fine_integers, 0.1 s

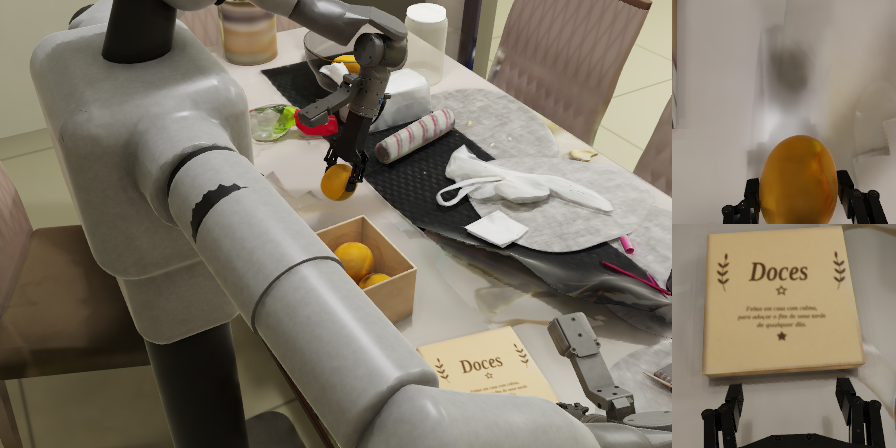R 337 -379 84, 17 68 -71, 97 -25 0, 72. L 377 215 97, -36 -4 -93, -14 99 1, 59. Camera -147 -702 830, 38 68 -63, 87 -49 0
33661,-37896,8437,-20040,-15590,-8237,7184,37723,21468,9726,1983,-27668,278,5932

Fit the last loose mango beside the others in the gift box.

33672,-37885,8448,-20046,-15572,-8246,7240,35504,17686,12826,-319,-27619,-131,4254
